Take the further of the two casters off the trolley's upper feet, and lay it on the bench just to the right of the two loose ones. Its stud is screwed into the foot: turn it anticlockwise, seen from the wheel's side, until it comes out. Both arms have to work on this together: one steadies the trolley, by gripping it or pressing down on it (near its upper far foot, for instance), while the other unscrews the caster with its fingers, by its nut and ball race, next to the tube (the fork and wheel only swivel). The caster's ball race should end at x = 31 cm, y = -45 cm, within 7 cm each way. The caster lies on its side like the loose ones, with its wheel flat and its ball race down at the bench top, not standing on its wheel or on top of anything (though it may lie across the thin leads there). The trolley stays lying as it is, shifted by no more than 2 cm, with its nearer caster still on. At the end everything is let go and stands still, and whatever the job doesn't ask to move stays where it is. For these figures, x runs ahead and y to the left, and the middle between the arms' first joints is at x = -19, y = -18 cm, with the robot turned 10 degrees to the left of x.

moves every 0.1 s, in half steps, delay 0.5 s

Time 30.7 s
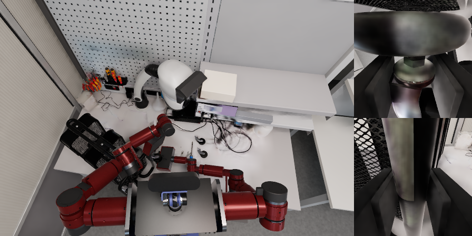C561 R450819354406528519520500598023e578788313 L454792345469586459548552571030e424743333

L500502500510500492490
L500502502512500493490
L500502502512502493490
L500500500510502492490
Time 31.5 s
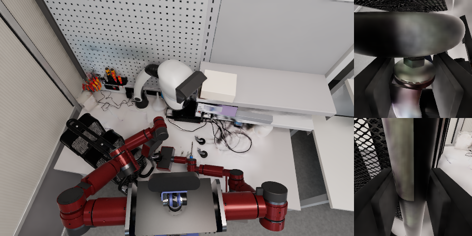C561 R450819354406528519520500598023e578788313 L454792345476592470552538576030e418751333

L500502500511502490490
L500502500510500492490
L500500500510500492490
L500500500512500493490
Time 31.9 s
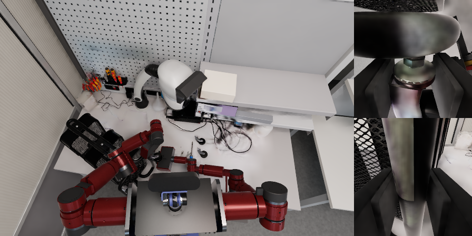C561 R450819354406528519520500598023e578788313 L454792346482596478554529579030e415755333

L500500500512500493490
L502500500505502495490
L504500499
hold
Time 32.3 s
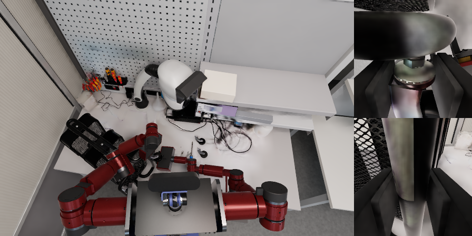C561 R450819354406528519520500598023e578788313 L454792346488598486556519581029e412759333

Le508508494
Le508508494
hold
hold
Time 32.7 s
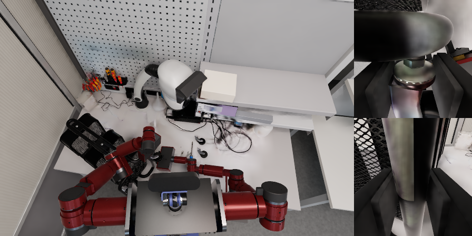C561 R450819354406528519520500598023e578788313 L454792346491599491557513581029e410761332

hold
L500500500500500500514
L498500501
L498500501500500498492
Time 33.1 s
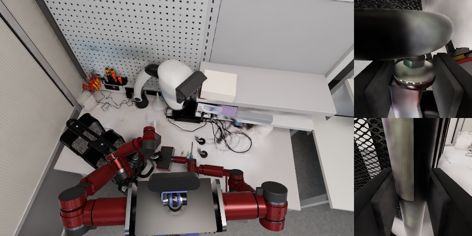C561 R450819354406528519520500598023e578788313 L454792346491599491556513582029e411761332

L500500500500500500487
hold
hold
hold
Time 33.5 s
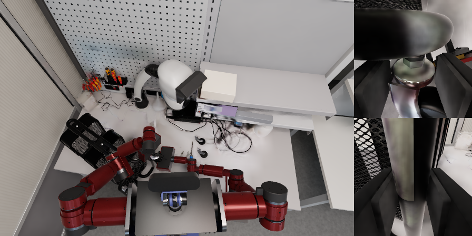C561 R450819354406528519520500598023e578788313 L454792346491599491557513582043e411761332

hold
L498500500493500504500
L498500500485500511500
L500498500483500512500
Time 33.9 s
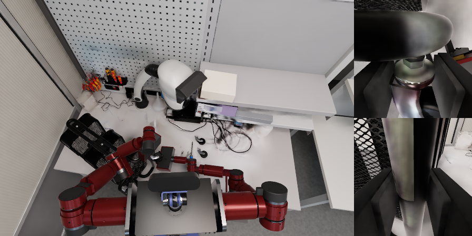C561 R450819354406528519520500598023e578788313 L454792346491599491556513582030e411761332

L500498498483500512500
L500498498483500512500
L500498498483498512500
L502496500483498512500
L502496500483500512500
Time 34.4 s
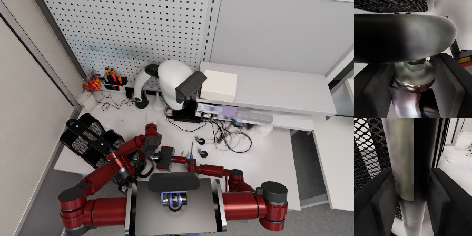C561 R450819354406528519520500598023e578788313 L454792346485597482555524580030e414758332

L500496498483500512500
L500498498483500512500
L502498499490500508500
L502496499
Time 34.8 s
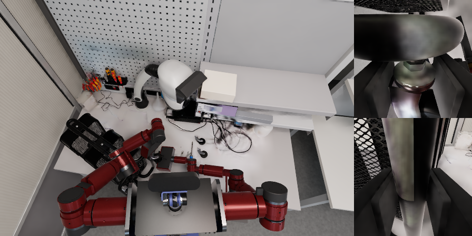C561 R450819354406528519520500598023e578788313 L454792345476592468552540576030e419751333

L500498500500500500490
L500500500500500500490
L500500500500500500481
L500500500500500500490
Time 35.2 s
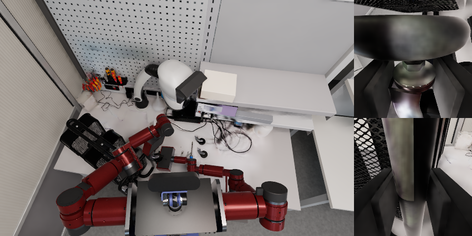C561 R450819354406528519520500598023e578788313 L454792345469586458548552571030e424744333

L500500500500500500490
L500500500500500500490
hold
L500500500505500497490
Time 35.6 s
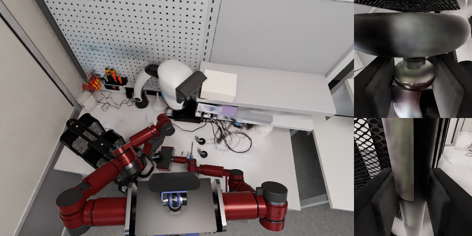C561 R450819354406528519520500598023e578788313 L454792345469586458548552570030e425743333

L500500500510500494490
L500502500512500493490
L500502502513500491490
L500502502510500492490
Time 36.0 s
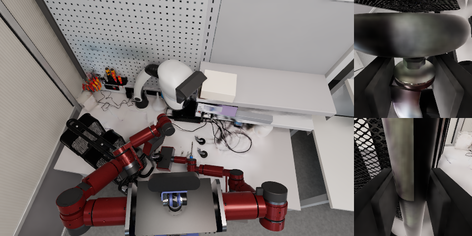C561 R450819354406528519520500598023e578788313 L454792345469586458548552570030e424744333

L500502500510500492490
L502500500512500493490e476514504
L500502502512500493490e476512504
L500500502510502492490
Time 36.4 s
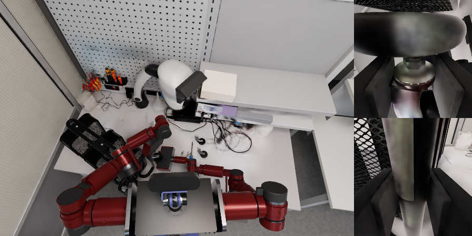C561 R450819354406528519520500598023e578788313 L454792345474590466551543575030e421749333

L500500500510502492490
L500502502512500493490
L500502502513500491490
L500500500511500490490
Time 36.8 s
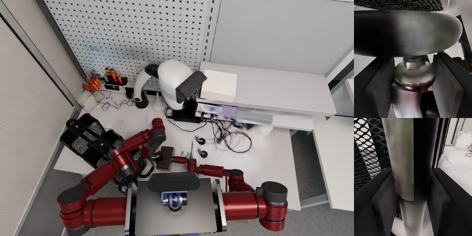C561 R450819354406528519520500598023e578788313 L454792345479594474553533578030e416753333

L500500500510500492490
L500502502512500493490
L500502502512500493490
L500500500505500495490e502518492
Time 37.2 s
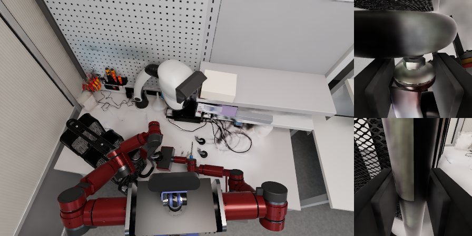C561 R450819354406528519520500598023e578788313 L454792346485597482555523580030e413756333

L502500499e511512490
L503500497
hold
hold
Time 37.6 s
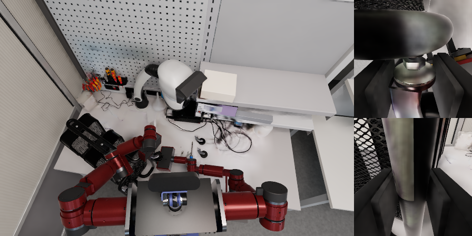C561 R450819354406528519520500598023e577788313 L454792346491599491557513581030e410760333

hold
L502500499497500503490
L505500495492500506490
L505500495493500504490
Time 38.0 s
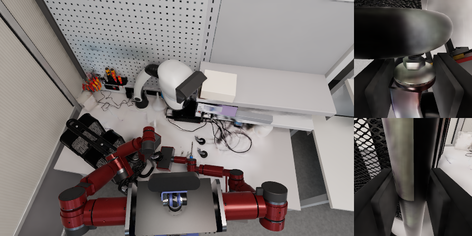C561 R450819354406528519520500598023e577788313 L455792346492599491557512582030e411761332

L505500497495500505490
L505500497495500505490
L505500497
L505500497495500503490
L503500497495500503490
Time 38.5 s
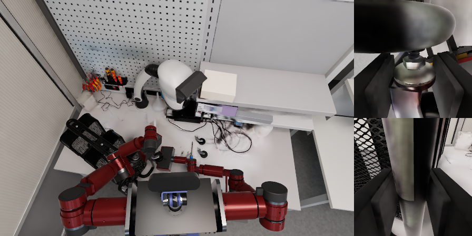C561 R450819354406528519520500598023e577788313 L455792345489599487556517581030e413760332

L503500497
L505500497495500503490
L505500497495500505490
L505498497
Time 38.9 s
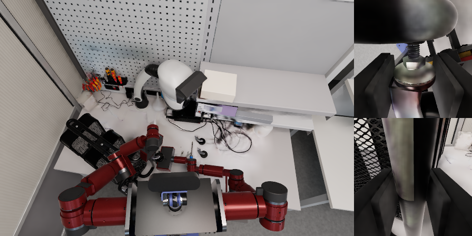C561 R450819354406528519520500598023e577788313 L456792344486598484555521581030e414759332

L503500497495500503490
L503500497495500503490
L505500497495500503490
hold
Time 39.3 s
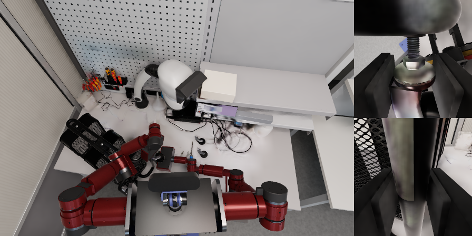C561 R450819354406528519520500598023e577788313 L457792344485597481555524580030e416758332

hold
hold
hold
hold
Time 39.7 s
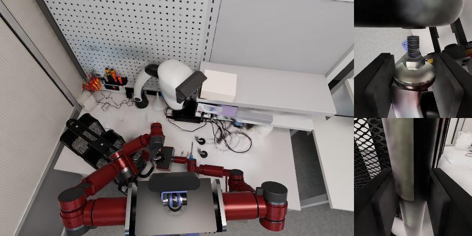C561 R450819354406528519520500598023e577788313 L458792343483596479554527579030e417757332

R500500500500500500532 L500488498
R500500500500500500532 L502478499
R500500500500500500517 L504476499
L502478499
L502482499e495478511
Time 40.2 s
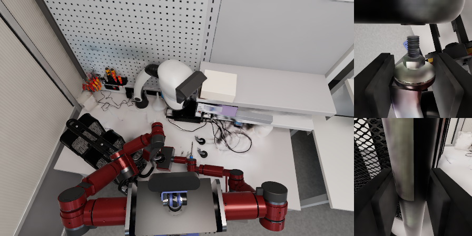C561 R450819354406528519520500598023e577788313 L458792343483596478554528579030e418756332

L502484499e491476512
L500484502
L502486500
R500498500 L502486500
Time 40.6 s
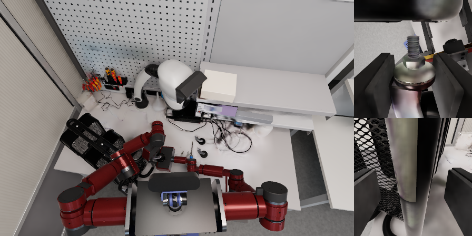C561 R450819354406528519520500598055e577788313 L458788343482596478554528579030e419753332

L500488500
L500492498
L502492499e494486507
L502492500e492484508
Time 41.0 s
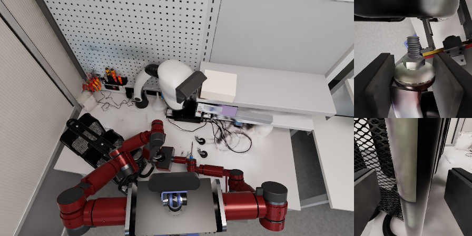C561 R450819354406528519520500598055e577788313 L459784342483596478554528579030e419750334

L497492503
L500492500
L500494500
L500494500
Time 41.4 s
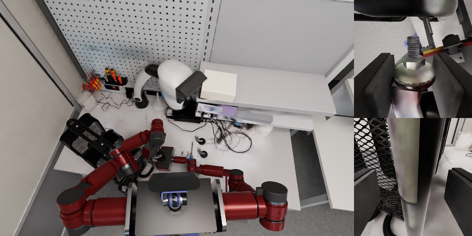C561 R449819353406528519520500598055e578787313 L459782342483596478555528579030e419748334

L500494498
L500496498
L500496500
L500494500
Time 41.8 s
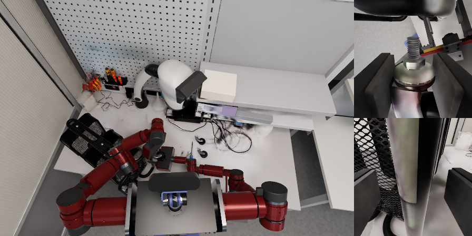C561 R449819353406528519520500598055e578787313 L459781342483596478554528579030e418746335

L502494500
L502496500
L500496500
L500496500
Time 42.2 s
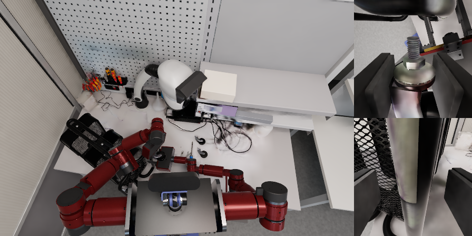C561 R449819353406528519520500598055e578787313 L459780342483596478554528579030e419746335

L500496500
L500494498
L500496498
Le495492505
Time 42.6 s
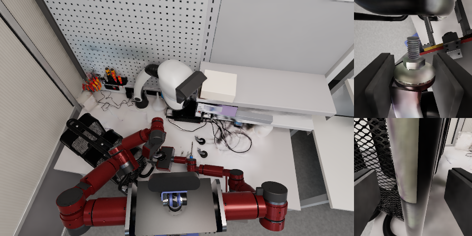C561 R449819353406528519520500598055e578787313 L459779342483596478554528579030e419745335

Le493492504
hold
hold
hold
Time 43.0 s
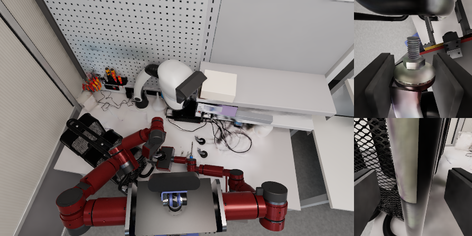C561 R449819353406528519520500598055e578787313 L459778342483596478554528579030e419744335

hold
L492504508499498498490e484494506
L470510528490490491490e443482523
L449506549483478484490e399464533
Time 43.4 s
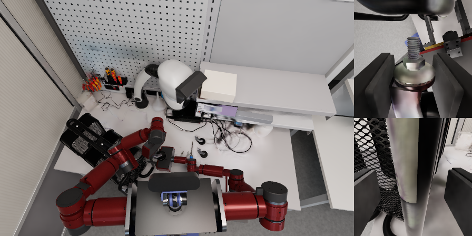C561 R449819353406528519520500598055e578787313 L459778342483596478554528579030e416743336

L435492564485470478490e375450531
L437480565489468477490e382446518
L455478547496474483490e418460508
L478488521500490494490e465482501
L492498506
hold
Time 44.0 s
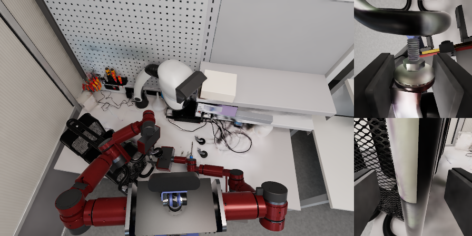C561 R449819353406528519520500598055e578787313 L452778350499594466548530583030e403738340

hold
hold
R505502495e506506493
R522510487498504500500e525516483
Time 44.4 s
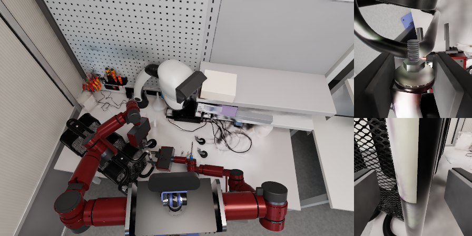C561 R449819353406528519520500598055e578788313 L446776356510593465541529587030e390732342

R545518476496506499500e548528471
R566518467495508497500e567534461
R584516467495512495500e580536450
R595508468497512497500e585534439
R596502472499512496500e582526436
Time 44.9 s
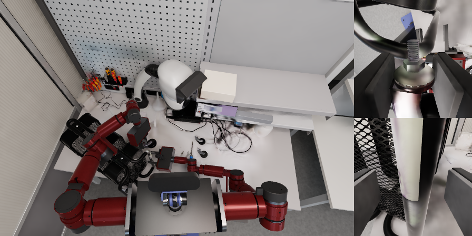C561 R451820352406528520521500598055e581789311 L446776356510593465541528587030e390732342

R590496479500514494500e573516440
R572494485499510496500e557508452
R546496491500506498500e536504470
R519498497e514502487
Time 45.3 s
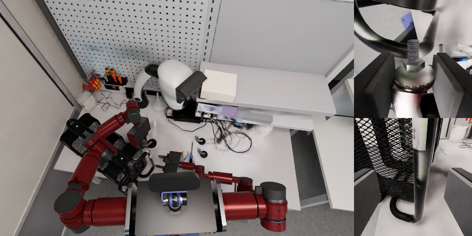C561 R468822346409531526528502596055e595796302 L446776356510593465541528587030e390732342

R504500499
hold
hold
hold
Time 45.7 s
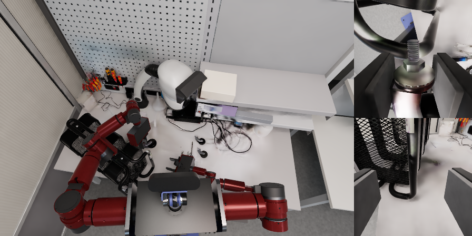C561 R483820342412534533535500594055e606799293 L446776356510593465541528587030e390732342

R500460500499500498500
R498420500499500496500
R495404505501498496508
R492404506499498496508e494462581
R487402509501500496506e484458582
R485402511
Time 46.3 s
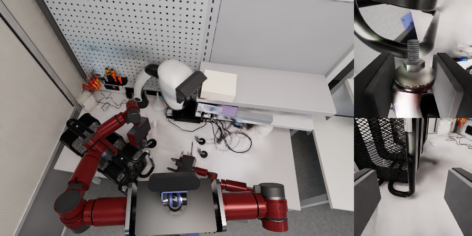C561 R483817342413535533536501593055e608797295 L446776356510593465541528587030e390732342

R479404511500498498505
R476406515
R466404520500500498505
R461410525499500496505
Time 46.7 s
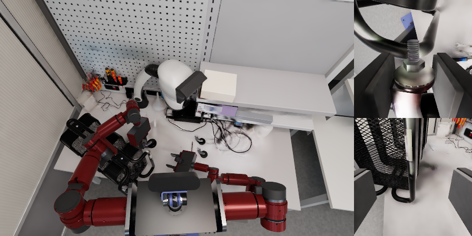C561 R482798343414539533536501593065e606791309 L446776356510593465541528587030e390732342

R452416529500498498506
R446424536500498498500e426450533
R466456520e450480510
R488484499
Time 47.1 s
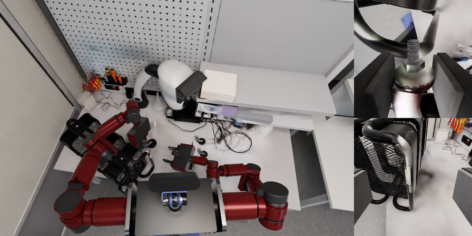C561 R477779347415542532536501593072e597781323 L446776356510593465541528587030e390732342

hold
hold
hold
R488504505 L500500500504498499490
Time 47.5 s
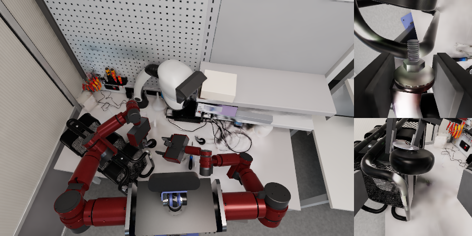C561 R468765353416544531535501594078e586771332 L446776356510593465541528587030e390732342

R479508509 L500500500507498498490
R480510507 L500502500507498498490e501534496
R482508506e479512486 L500502500507498498490e507542496
R484508506e479514486 L505502497
R483506504
R484506504
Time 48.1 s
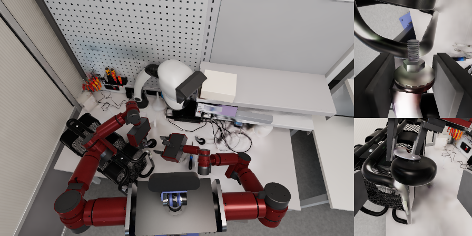C561 R466766354416544531535501594078e583771331 L446776356511594467541526587030e389733342

R487506503 Le517524496
R489504503 Le520528495
R489504503 L507500498
R491504502
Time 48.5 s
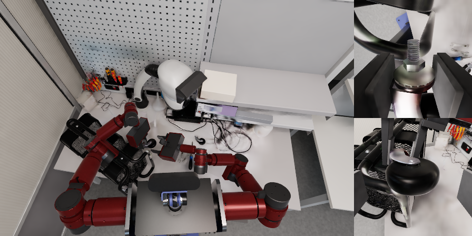C561 R463768355416544531535501594078e580772330 L446776356511595470541524588030e390738341

R493504502
R493502502
R493502502 Le520522495
R493502502 Le520522495
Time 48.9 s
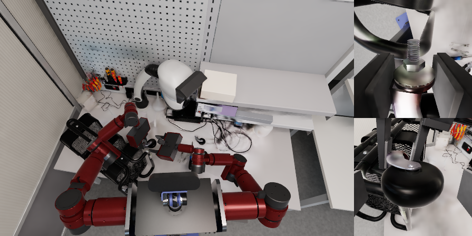C561 R460769356416544531535501594078e578772330 L446776356512595470541523588030e392740341

R493504502 L505500497
R494502500
R496502501
R496502501
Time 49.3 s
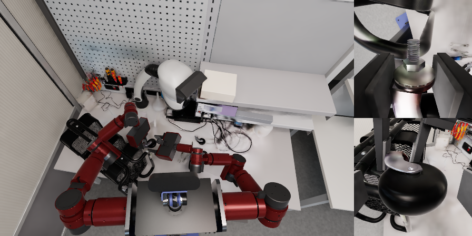C561 R459769357416544531535501594078e577771329 L445776356511595470540523589030e392741341

R496502501 Le516516496
R496502501 Le517516496
R496502501 L505500497
R496502501
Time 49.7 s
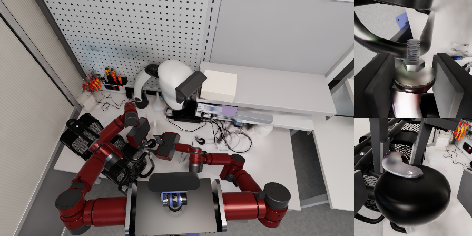C561 R457770357416544531535501594078e576771329 L446776356512595470540523589030e394743340

R496502501
R495502503
R495502503
R496500501 Le514512495
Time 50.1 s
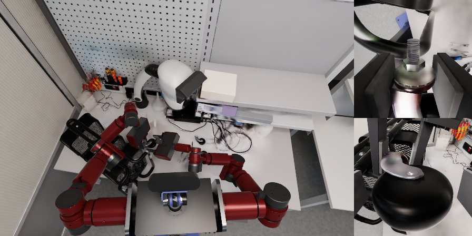C561 R457770357416544531535501594078e576771329 L446776356512595470541523588030e396745340

R496500499 Le514512495
R498500500502500500490
R500500500502500500490
R500502500500500500481
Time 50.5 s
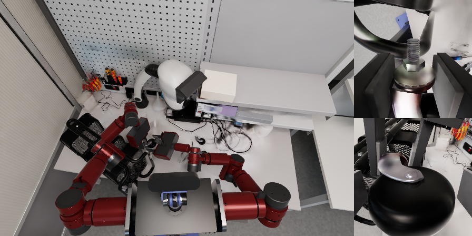C561 R456771358416544531535501594078e575771329 L446776356512595470540523589030e396745340

R500502500500500500481
R500500500500500500481
R500500500500500500481
R500500500500500500490
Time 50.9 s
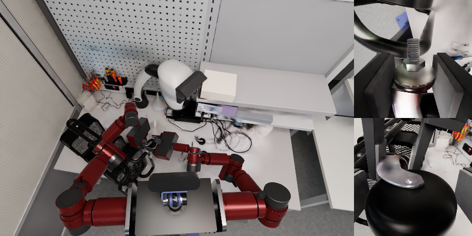C561 R455771358416543532535500594070e575771329 L446776356512595470540523589030e398746339

R500500500500500500490
R500500500500500500490
hold
hold
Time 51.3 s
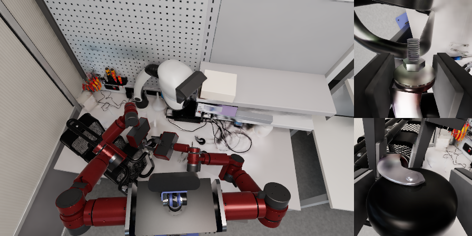C561 R455771358416544532535500594059e575771329 L446776356512595470540523589030e398746339

hold
L500500500500500500525
L500500500500500500525
L500500500500500500513
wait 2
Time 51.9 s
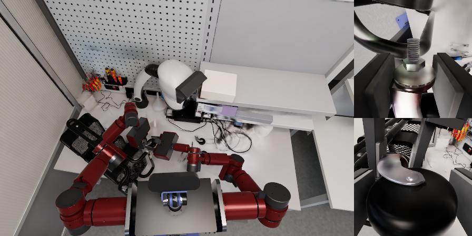C561 R455771358416544532535500594059e575771329 L446776356512595470540523589030e398746339

hold
L496466507
L495430513
L498452510
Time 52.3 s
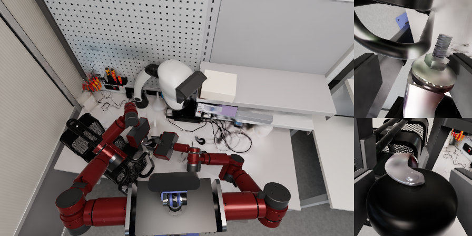C561 R455771358416544532535500594059e575771329 L446776356512595470540523589054e398746339

L501488504
hold
hold
hold
